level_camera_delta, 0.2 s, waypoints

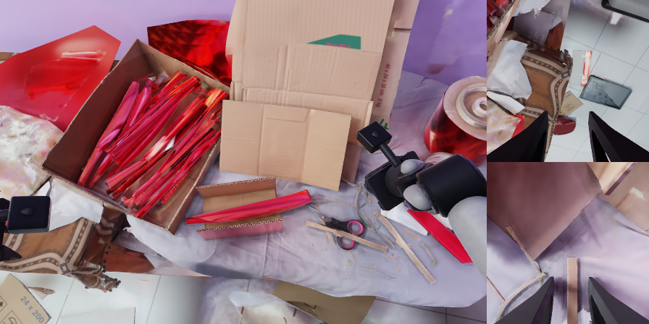R 195 651 255, -19 92 33, 86 0 51, 30. L -386 463 108, 0 100 0, 16 0 -99, 35. Camera 664, -9 90 43, 99 10 0

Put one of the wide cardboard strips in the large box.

R499500499500500500470 L500500500500500500501
